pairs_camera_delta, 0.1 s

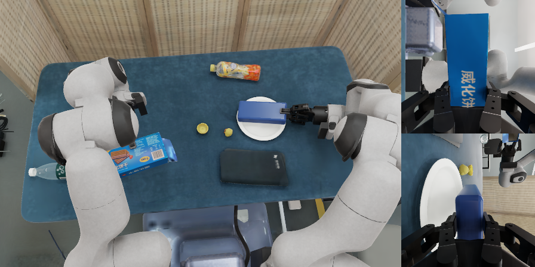R 331 -78 1212, -97 -6 25, -20 -43 -88, 35. L -222 45 1020, 34 86 -39, 0 -42 -91, 42. Camera 1151, 1 -41 -91

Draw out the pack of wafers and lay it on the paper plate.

R: rotation rx=-0.1 ry=+0.0 rz=+0.0 grip=+40 | L: position x=+0 y=+0 z=+0 rotation rx=+0.0 ry=+0.0 rz=+0.1 grip=-40
